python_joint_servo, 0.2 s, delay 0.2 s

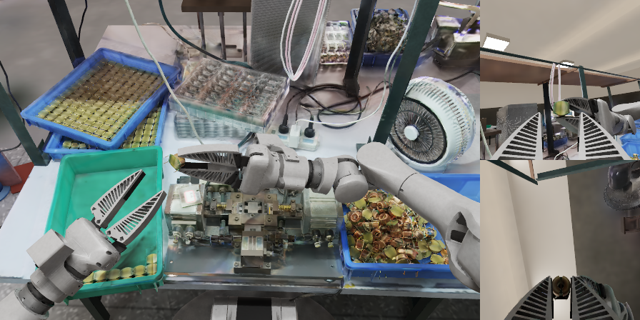R joints -23 -36 -79 -67 139 -65 41, 460 134 362, -12 96 26, -12 25 -96, 24. L joints 122 10 -28 -127 -36 -10 -58, 404 194 349, 69 -66 30, -66 -75 -12, 51. Camera -39 -3 911, 67 4 -74, 4 -100 -2
right.servo_j([-0.406, -0.622, -1.375, -1.162, 2.426, -1.141, 0.711])
right.gripper.move(0.024)
left.servo_j([2.131, 0.180, -0.494, -2.219, -0.624, -0.177, -1.015])
left.gripper.move(0.051)

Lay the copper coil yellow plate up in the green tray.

right.gripper.move(0.000)
left.servo_j([2.077, 0.193, -0.430, -2.258, -0.569, -0.120, -0.935])
left.gripper.move(0.052)
